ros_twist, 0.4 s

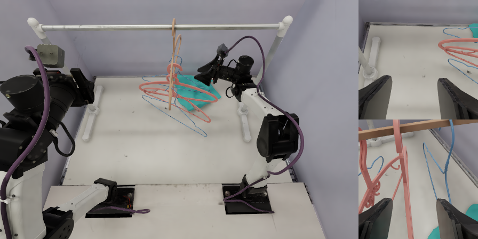R 473 -94 306, 36 93 1, 93 -36 -5, 44. L 251 291 473, 98 1 -19, 1 -100 0, 44. Camera -105 14 851, 52 -2 -86, -2 -100 2

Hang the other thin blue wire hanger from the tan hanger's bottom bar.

right_twist: {linear: {x: -0.131, y: -0.016, z: 0.063}, angular: {x: -0.13, y: 0.08, z: -0.34}}
right_gripper: {position: 0.044}
left_twist: {linear: {x: 0.000, y: 0.000, z: 0.000}, angular: {x: 0.00, y: 0.00, z: 0.00}}
left_gripper: {position: 0.044}
